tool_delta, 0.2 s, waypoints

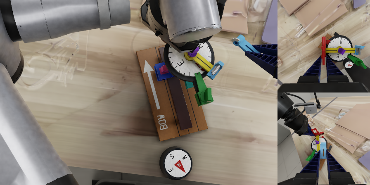R 294 597 186, -67 59 45, 70 31 64, 21. L 135 657 227, 14 98 14, 78 -2 -62, 17. Camera 847, 12 98 16, 99 -12 0

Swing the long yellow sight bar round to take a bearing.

R499501499500500500479 L480512494510502463493
